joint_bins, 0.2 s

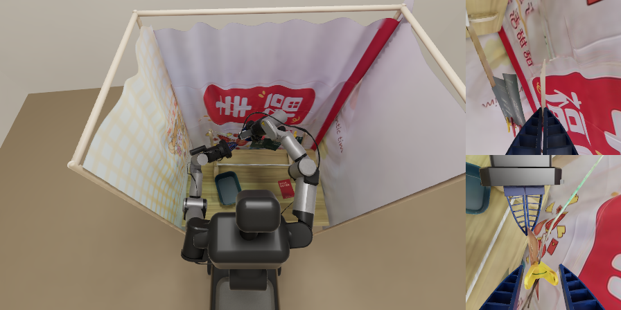R joints -105 -39 61 -47 79 -77 5, 574 -17 435, 28 45 -85, 80 37 46, 40. L joints -43 20 5 -79 74 62 -17, 578 37 330, 54 -80 -28, 84 46 30, 2. Camera -108 45 1456, 47 1 -88, -1 -100 -2

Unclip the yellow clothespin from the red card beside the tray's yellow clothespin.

128 127 128 127 128 128 128 0 128 128 128 128 128 128 128 1
